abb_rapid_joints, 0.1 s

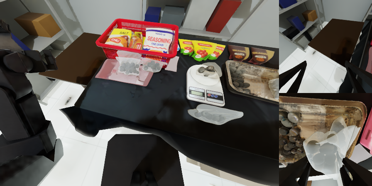R joints -111 84 119 -81 -92 -14 81, 457 -605 103, 0 -7 -100, -30 -95 6, 61. L joints 11 -27 19 127 10 6 -89, 497 421 147, 75 38 -54, 34 -92 -18, 99. Torso joints 140. Base. Camera 217 25 380, 51 0 -86, 1 -100 0
T_ROB_R: MoveAbsJ [-110.9,84.3,119.4,-81.3,-91.6,-13.8,81.3], vmax, fine, tool0;
T_ROB_R: g_MoveTo 60.7;
T_ROB_L: MoveAbsJ [11.3,-27.2,18.5,126.8,10.1,6.3,-88.9], vmax, fine, tool0;
T_ROB_L: g_MoveTo 99.0;
Set_torso [140.0];
Set_base [0.0,0.0,0.0];

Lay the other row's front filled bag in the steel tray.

T_ROB_R: MoveAbsJ [-102.8,83.2,113.5,-76.9,-92.1,-13.0,79.9], vmax, fine, tool0;
T_ROB_R: g_MoveTo 19.4;
